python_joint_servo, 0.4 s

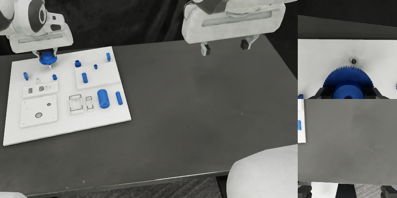R joints 0 -38 1 -158 0 120 45, 334 -242 320, 1 -2 -100, 2 -100 2, 78. L joints 1 48 -3 -88 5 136 36, 705 238 67, 1 2 -100, 9 -100 -2, 33. Camera -122 5 700, 66 -11 -75, -17 -99 0
right.servo_j([0.007, -0.669, 0.017, -2.756, -0.006, 2.099, 0.791])
right.gripper.move(0.078)
left.servo_j([0.026, 0.843, -0.059, -1.532, 0.085, 2.379, 0.621])
left.gripper.move(0.033)

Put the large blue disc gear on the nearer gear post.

left.servo_j([0.044, 0.854, -0.073, -1.547, 0.075, 2.401, 0.650])
left.gripper.move(0.029)
